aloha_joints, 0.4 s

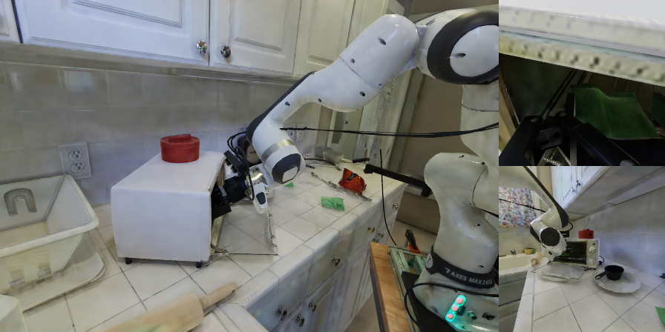R joints 42 23 -39 -127 131 128 38, 674 145 107, 73 60 -34, 63 -77 0, 75. Camera 348 647 435, 29 -90 -31, -94 -33 6
[0.732, 0.399, -0.684, -2.213, 2.291, 2.237, 0.668, 0.86]

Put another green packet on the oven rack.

[0.731, 0.363, -0.696, -2.251, 2.271, 2.233, 0.655, 0.86]
